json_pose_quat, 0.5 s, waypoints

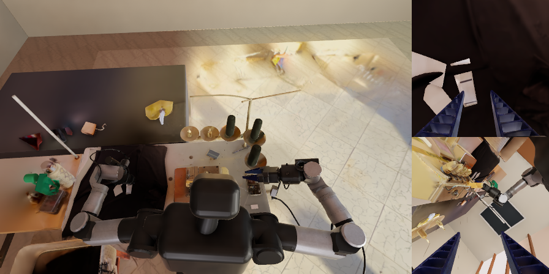R 274 -175 363, 5 92 -38, -70 30 65, 63. L 333 477 72, 26 -5 -96, -5 -100 3, 43. Camera -164 -14 1313, 56 3 -83, 4 -100 -1
{"right": {"position": [0.274, -0.175, 0.363], "rotation": [0.232, -0.301, 0.773, 0.508], "gripper": 0.063}, "left": {"position": [0.333, 0.477, 0.072], "rotation": [0.020, 0.991, -0.021, 0.134], "gripper": 0.043}}

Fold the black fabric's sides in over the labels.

{"right": {"rotation": [0.232, -0.301, 0.774, 0.508], "gripper": 0.064}, "left": {"position": [0.326, 0.305, 0.076], "rotation": [0.105, 0.994, 0.035, 0.024], "gripper": 0.030}}
